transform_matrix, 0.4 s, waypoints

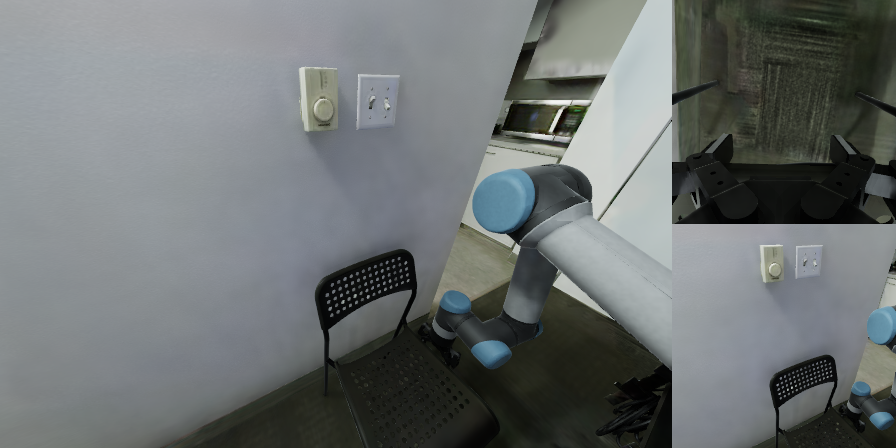R 452 79 -312, 0 0 -100, -99 -12 0, 85. Camera 220 574 493, 78 -36 -51, -42 -91 -1
matrix: 0.120 -0.993 0.001 0.452 -0.993 -0.120 -0.004 0.079 0.004 -0.001 -1.000 -0.312; gripper: 0.085

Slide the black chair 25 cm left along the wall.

matrix: 0.120 -0.993 0.002 0.454 -0.993 -0.120 -0.003 0.115 0.003 -0.002 -1.000 -0.311
